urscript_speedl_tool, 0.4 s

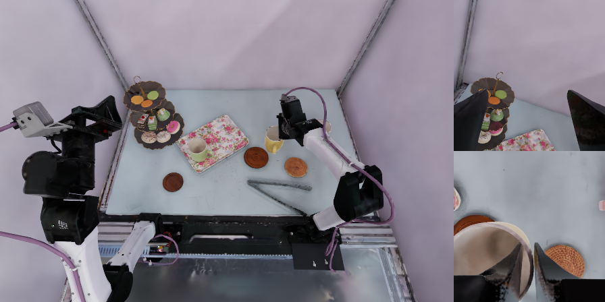R 217 793 551, -1 74 67, 100 -2 4, 9. L -316 399 358, -16 -25 95, 93 -37 6, 83. Camera 951, -2 86 51, 100 2 0

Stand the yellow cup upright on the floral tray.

speedl(in_tool([0.036, -0.105, 0.028, 0.12, 0.01, -0.13]), a=5) # right
rq_move(255) # right
speedl(in_tool([0.000, 0.000, 0.000, 0.00, 0.00, 0.00]), a=5) # left
rq_move(0) # left
